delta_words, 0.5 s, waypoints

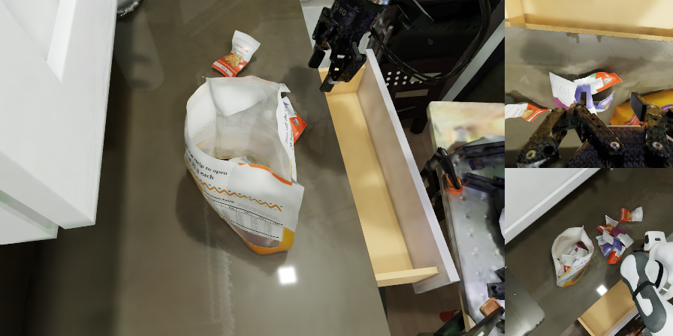R 127 499 450, -28 95 -16, 23 -10 -97, 63. Camera 630, 0 89 45, 100 0 0

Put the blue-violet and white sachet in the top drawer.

R left 114 down 1 near 2 tipaway 3 ccw 5 tipleft 7 open 21
